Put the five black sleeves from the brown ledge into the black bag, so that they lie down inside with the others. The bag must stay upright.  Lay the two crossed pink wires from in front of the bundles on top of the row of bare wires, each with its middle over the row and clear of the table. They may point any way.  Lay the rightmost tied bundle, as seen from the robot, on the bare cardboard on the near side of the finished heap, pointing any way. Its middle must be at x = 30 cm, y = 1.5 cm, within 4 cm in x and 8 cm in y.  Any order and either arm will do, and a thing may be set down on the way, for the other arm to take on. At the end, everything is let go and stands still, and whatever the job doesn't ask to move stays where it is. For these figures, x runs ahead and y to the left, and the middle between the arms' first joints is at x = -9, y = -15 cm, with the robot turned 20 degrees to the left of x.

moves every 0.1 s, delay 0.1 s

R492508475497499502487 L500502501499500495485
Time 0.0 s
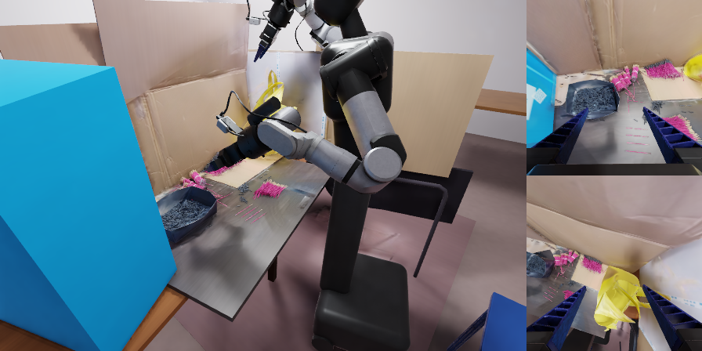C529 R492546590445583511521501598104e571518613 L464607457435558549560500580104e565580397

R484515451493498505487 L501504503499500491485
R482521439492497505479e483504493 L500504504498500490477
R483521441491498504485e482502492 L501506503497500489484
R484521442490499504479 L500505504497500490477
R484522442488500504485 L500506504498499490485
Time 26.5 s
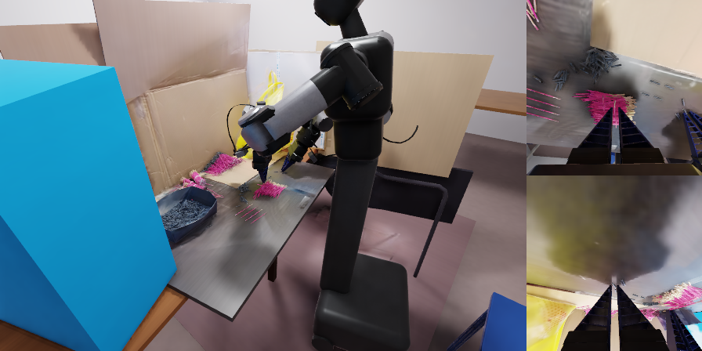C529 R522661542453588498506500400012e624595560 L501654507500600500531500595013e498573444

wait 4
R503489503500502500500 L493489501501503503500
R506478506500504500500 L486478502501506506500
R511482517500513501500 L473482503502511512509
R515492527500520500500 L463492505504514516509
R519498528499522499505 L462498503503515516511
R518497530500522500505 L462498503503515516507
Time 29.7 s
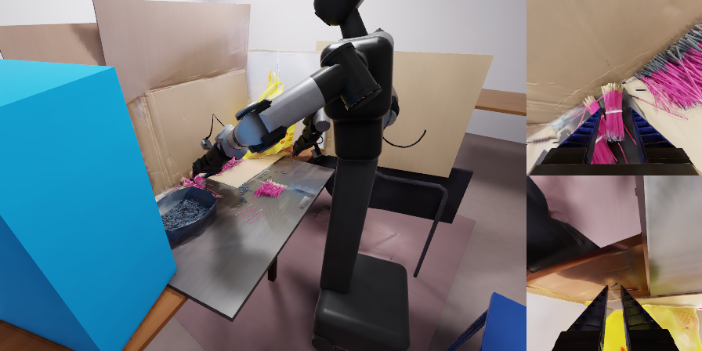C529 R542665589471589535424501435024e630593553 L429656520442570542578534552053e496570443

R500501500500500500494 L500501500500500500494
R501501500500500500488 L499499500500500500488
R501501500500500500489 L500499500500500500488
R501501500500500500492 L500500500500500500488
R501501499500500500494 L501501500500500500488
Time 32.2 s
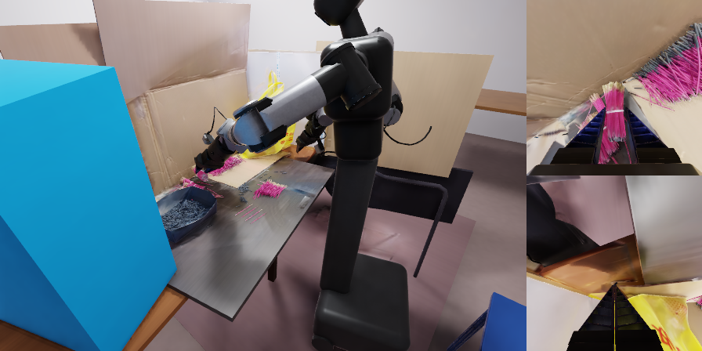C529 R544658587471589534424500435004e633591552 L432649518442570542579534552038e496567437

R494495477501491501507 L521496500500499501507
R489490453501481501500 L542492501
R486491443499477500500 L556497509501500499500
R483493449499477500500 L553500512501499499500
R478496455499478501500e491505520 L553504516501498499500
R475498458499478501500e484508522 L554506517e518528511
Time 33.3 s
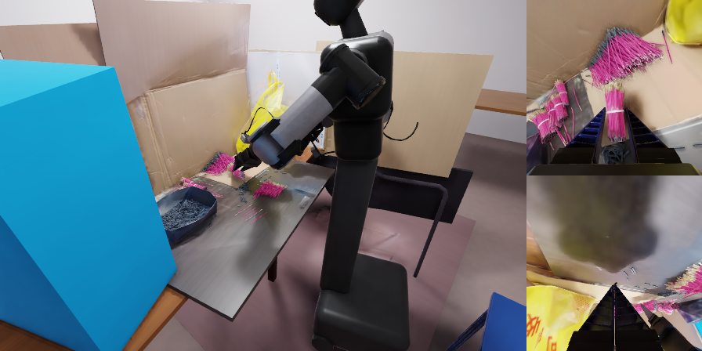C529 R523654546454589505490501401004e623595563 L470653528440569539576534556038e507583440

R475514467500487500500 L502508500
R486515479499493500500 L502505499500500499514
R496513492 L501503499500500499513
R502510499 L501502499500499500508
R502506499
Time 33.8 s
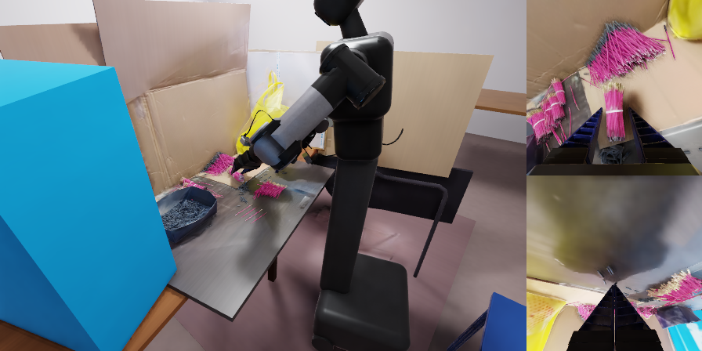C529 R515660537453588498506501400003e613598565 L470655528440570539576534556050e507583441

R501504498500500500514 L501502499
R502503498500500499508 L501503499
R502501498 L501502499
R501500498
R500500498
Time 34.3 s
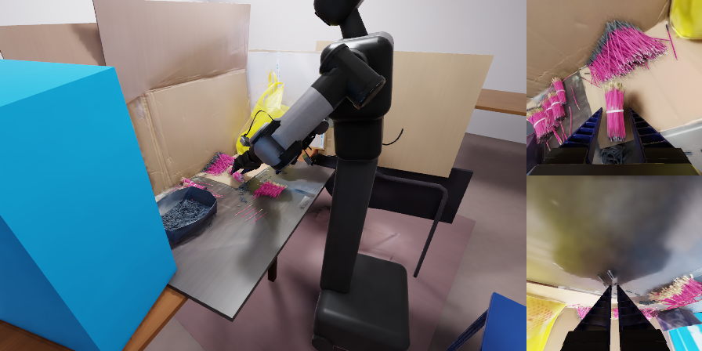C529 R516661537453589498506501400012e614598565 L469655527439569539575534556051e507583441

R501500498
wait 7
R503490502500501500500 L506483497
R505479504500502500500 L512466493500500499500
R514483523500509501510 L516471498501493493500
R523492540500517501510 L519483503502485487500
R530499547501519500515 L521493508502482485500
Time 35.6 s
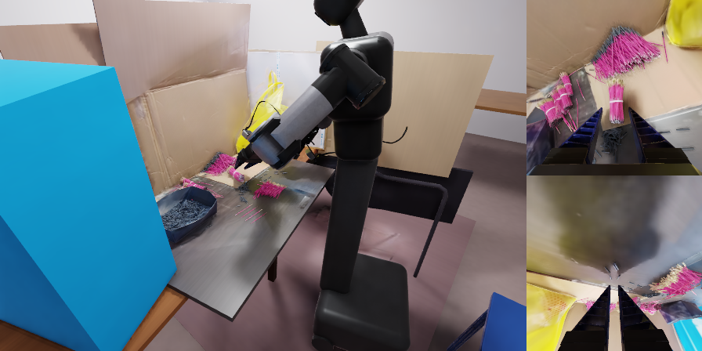C529 R520655542453588501496500400018e618596565 L476647525442574534573529562051e507582441

R528498546501519500510 L518498507502482485500
R529498547501519500515 L517501506502482484496
R529497547501519500511 L516501505501482485500e511509522
R518499529501511500506 L516502506501481485500e510507523
R504499510501503500500 L518503505501481484500
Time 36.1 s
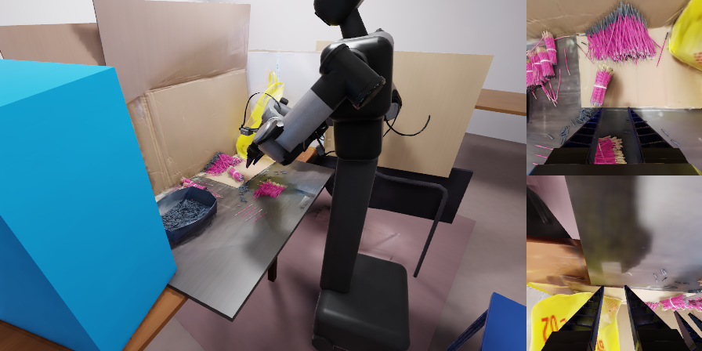C529 R535655563457589517464500407039e633589563 L487646529457588519554508584047e511586453

R499499502 L516502505501482485500
R499499502 L517502506502482484500
R499499502 L518502505501481484495e497494513
R499499502 L518502504501481484495e493492511
R499499502 L515501505501482486495
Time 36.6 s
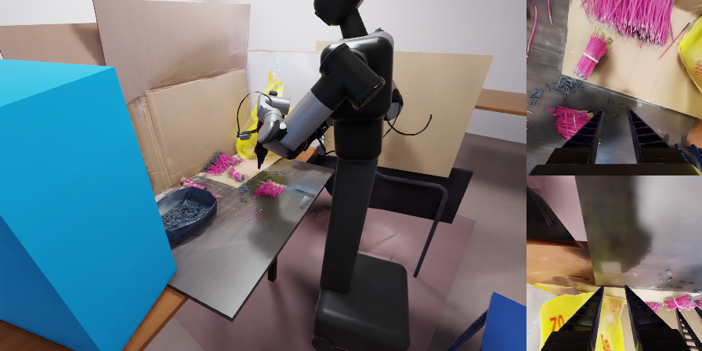C529 R535655564457589518463500407040e634589562 L497648531480597510522494597044e513587462

L517502505501482485500
L519502506501482484500
L518503505501481484500e495495503
L518503505501481484500e492494499
L514503503500482486500
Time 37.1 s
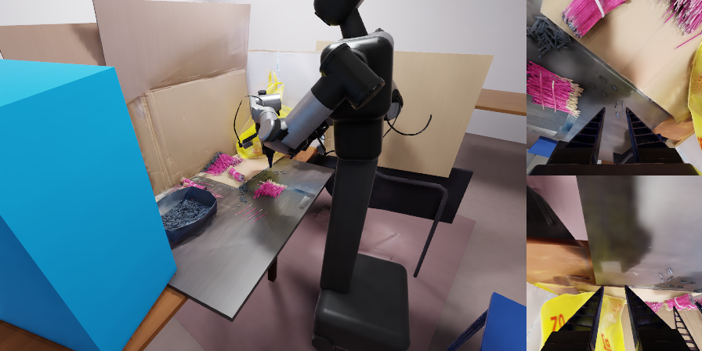C529 R535654565457588518463501407040e634589563 L508649535506599510486491599041e514587465

L519504506501482485500
L525506508502482484500
L530512510502482484495e504505493
L534516511502483485495e505506492
L517512502500491493500
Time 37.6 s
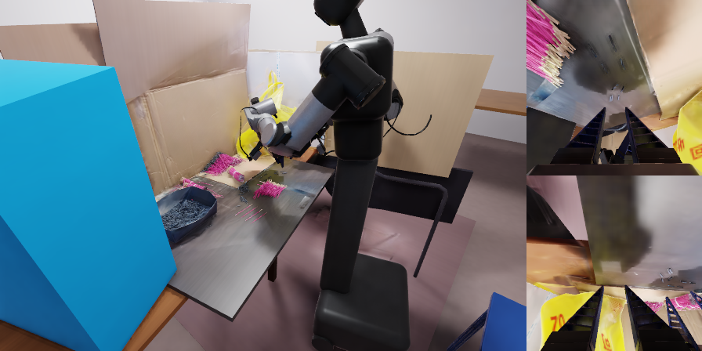C529 R535654565457588518463501407040e634589563 L521652539529594518453497588037e516589464

L506505500499498497500
hold
hold
hold
hold
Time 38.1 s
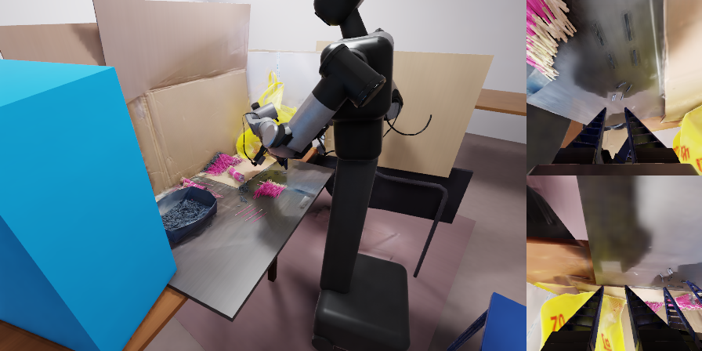C529 R535654565457588518463501407040e634589563 L524654540532593519449500586036e517589464

L500506502
L501513505
L501515504
L501513501e493495499
L500510500e490494497
L497508497
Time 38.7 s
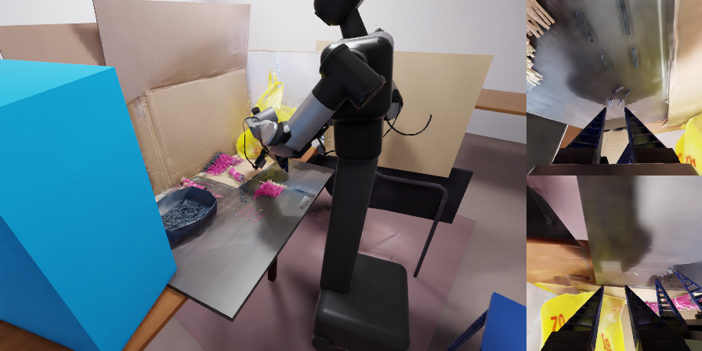C529 R535654565457588518463501407040e634589563 L525659542533592519449500586036e517589465

L499504498500500501494
L499502498500500501494
L499502497499500500488
L499502498499499500488
L498502498499499500488
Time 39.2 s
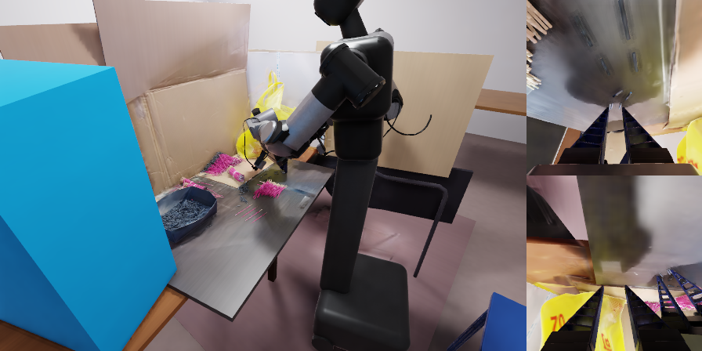C529 R535654565457588518463501407040e634589563 L525660542532593520449499586024e516588465

L499502498500500500488
L500502498500500500490
L499502498499500500493
L499502498499500500494
L499502498499500501495
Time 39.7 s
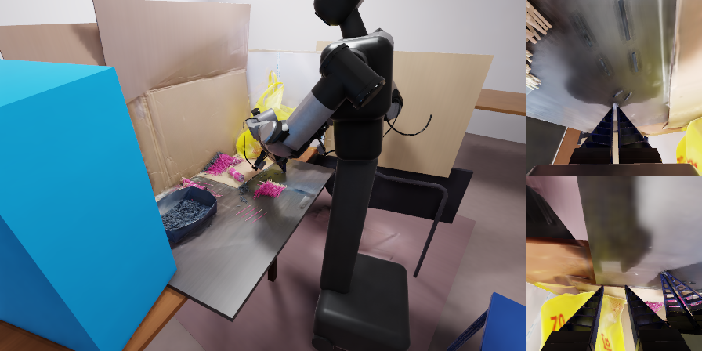C529 R535654565457588518463501407040e634589563 L525660542533593520449500586009e516588464

L499502498500499501495
L499502498500499500504
L495487495
L490472491
L492477497e486491493
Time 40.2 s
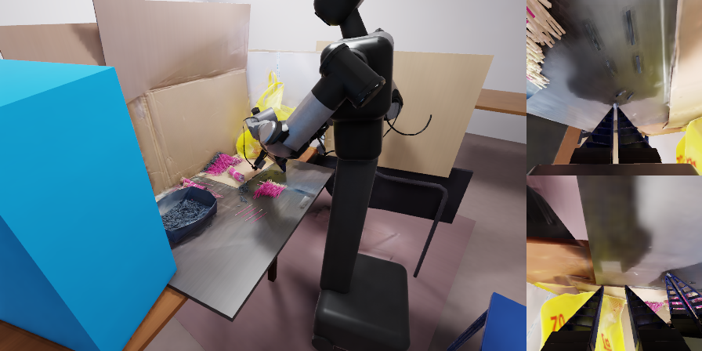C529 R535654565457588518463501407040e634589563 L524657540532593519449501586008e515588463

L497491501e491494498
hold
L500498501
L500498502
L500499501
hold
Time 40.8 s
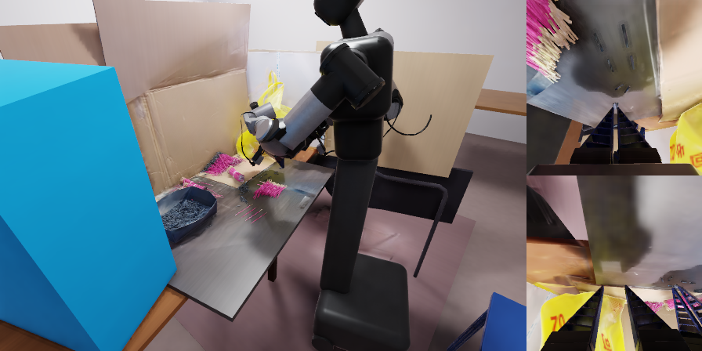C529 R535654565457588518463501407040e634589563 L522654539532593520449500586008e511586461

hold
L482490482498505506507
L463480464495509513500
L454475458495510515500
L456475459496510515500
L456476458496510515500
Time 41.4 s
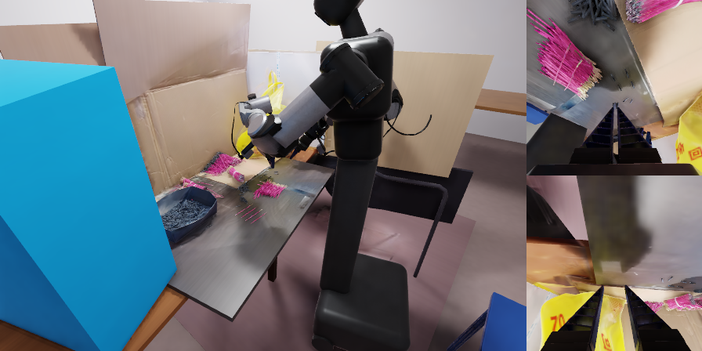C529 R535654565457588518463501407040e634589563 L508646525518598510459498591009e505580453

L455476458496510515500e477471470
L455479458496509513500e479468468
L455483457496508512500
L457488457497507510500
L457490457498506508500
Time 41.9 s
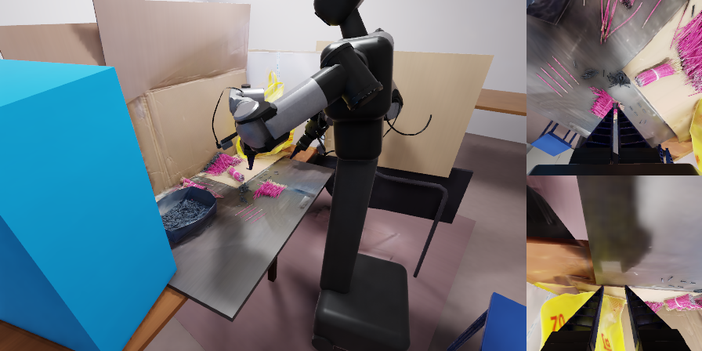C529 R535654565457588518463501407040e634589563 L485636502496600502475497597009e496567437

L457494456498504506500
L457497456498503506500
L457499455498502505500e503482471
L457500455498502505500e504484474
L457500454498502505500
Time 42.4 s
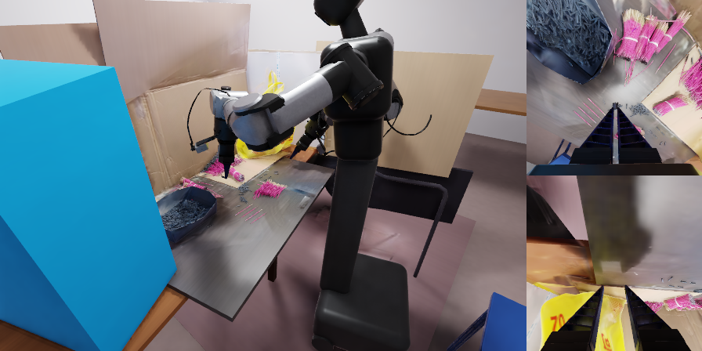C529 R535654565457588518463501407040e634589563 L463634480485599500484498599009e496559421

L457500454499502504500
L457502455499501504500
L459506456498501504500
L469520466498500503500
L477532475499499502500
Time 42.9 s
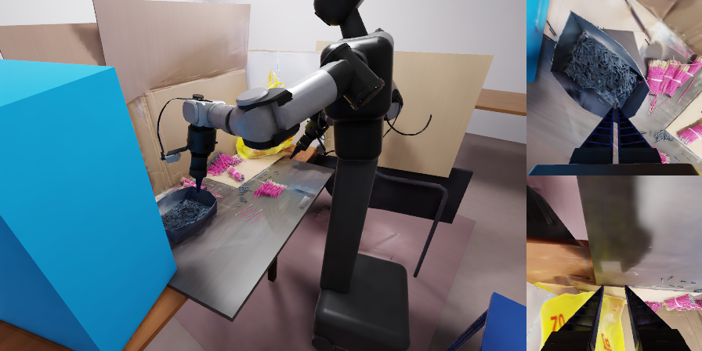C529 R535654565457588518463501407040e634589563 L441636458477597498489499599009e499555414

L488542487e504525511
L493544491e504527514
L498527498
L499508497
hold
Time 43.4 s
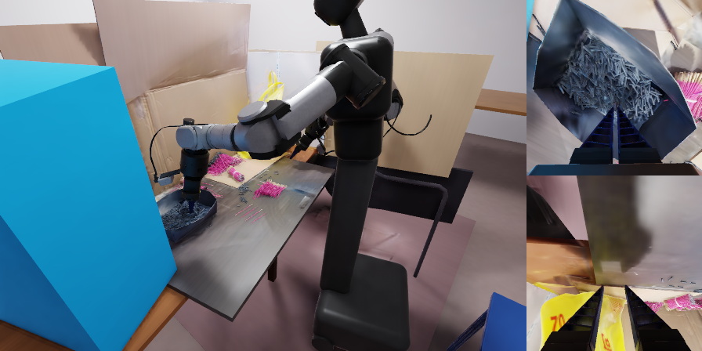C529 R535654565457588518463501407040e634589563 L436652452476597497488500599009e500563418

hold
hold
L500500500500501500514
L500500501500500500513
L500497501500500500507
L500494501
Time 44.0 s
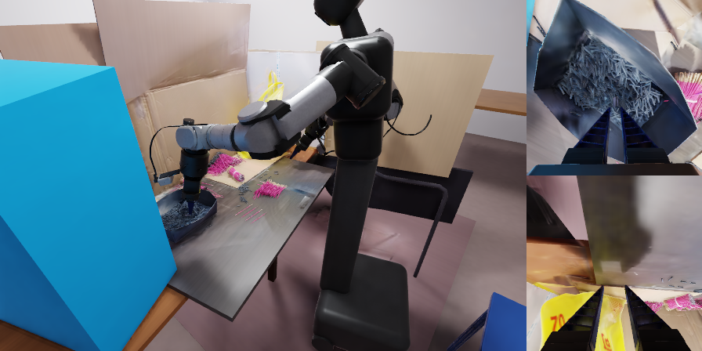C529 R535654565457588518463501407040e634589563 L436652452476597497488500599021e500562417

L504470503
L508448505
L519450520501501500500
L532462532501501498500
L544484543501501496500
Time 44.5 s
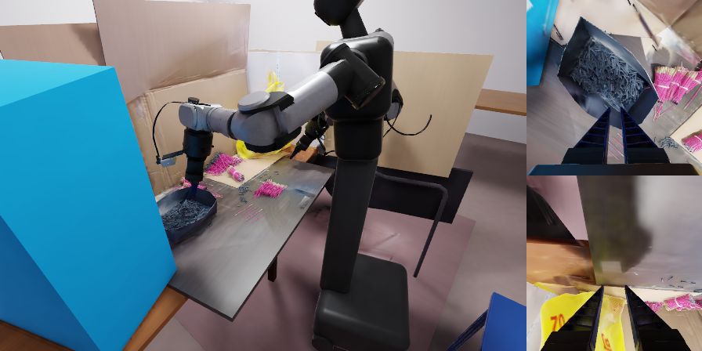C529 R535654565457588518463501407040e634589563 L443635457477597497487500599021e499556414

L545499548501500496500
L550509551501501494500e497524524
L548509551501501494500e497524529
L547511552501500493505
L546512551501500493505
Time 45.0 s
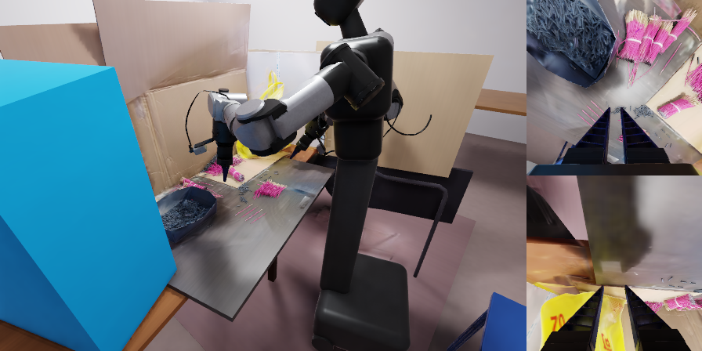C529 R535654565457588518463501407040e634589563 L466636482487599499486499599022e498564424

L545513551501500493500
L544514550501500492500
L544515551500499492500
L543515550500499492500e502507545
L543515550501499492505e504505544
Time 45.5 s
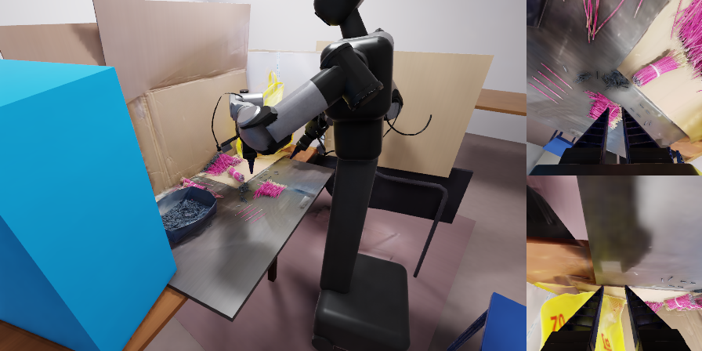C529 R535654565457588518463501407040e634589563 L490643510501600501484499599025e499573445

L541515549500499493505
L540515546500499493500
L536516542501499494500
L529518534500499495500
L526518529500499495500
